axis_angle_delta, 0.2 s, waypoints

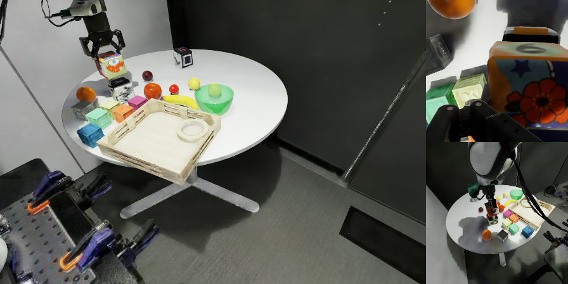R 563 402 166, -2 -2 -100, 100 -7 -2, 81. Camera 205 -412 490, 56 48 -68, 64 -77 -1

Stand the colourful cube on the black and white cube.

position: 0.7 0.5 -1.8; rotation: 0.60 -0.79 -0.12 1.4; gripper: 4.1
